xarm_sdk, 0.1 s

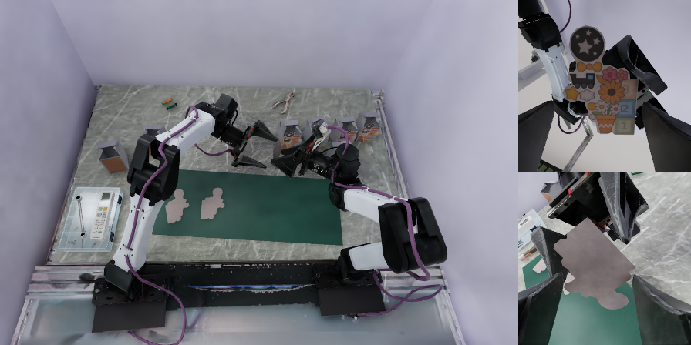R 319 -126 179, 59 80 -6, 71 -56 -42, 68. L 333 -89 176, -40 -85 -34, 83 -49 25, 87. Camera -160 24 952, 48 -9 -87, -8 -100 6
right.set_servo_cartesian([319.3, -125.8, 179.0, -98.5, -65.0, -28.9])
right.set_gripper_position(657)
left.set_servo_cartesian([332.9, -88.9, 175.8, 143.9, 65.3, 25.9])
left.set_gripper_position(840)

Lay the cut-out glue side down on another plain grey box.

right.set_gripper_position(552)
left.set_servo_cartesian([330.4, -96.0, 173.3, 145.0, 64.9, 27.8])
left.set_gripper_position(850)
